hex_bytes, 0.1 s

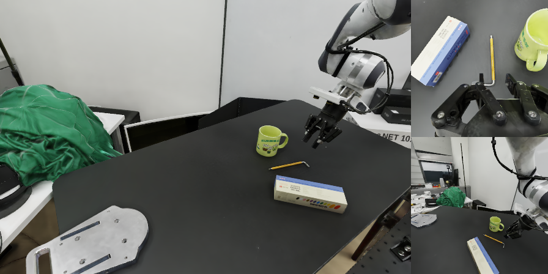R 395 491 701, -49 83 -26, -29 13 95, 45. Camera 588, 1 56 83, 100 -2 0

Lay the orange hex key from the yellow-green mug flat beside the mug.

7FD8068018008008007D7
